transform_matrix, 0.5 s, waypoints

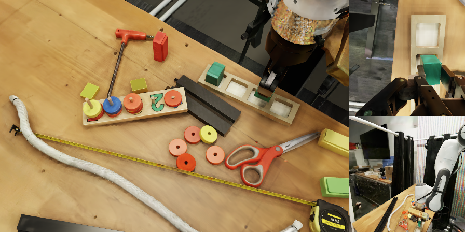R 414 72 62, 0 1 -100, 95 30 0, 23. Camera 766 185 555, -31 -34 -89, -74 68 0
matrix: -0.300 0.954 -0.002 0.414 0.954 0.300 0.008 0.072 0.008 0.001 -1.000 0.062; gripper: 0.023

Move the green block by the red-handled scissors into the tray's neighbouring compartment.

matrix: -0.306 0.952 0.000 0.415 0.952 0.306 0.004 0.071 0.003 0.001 -1.000 0.060; gripper: 0.000
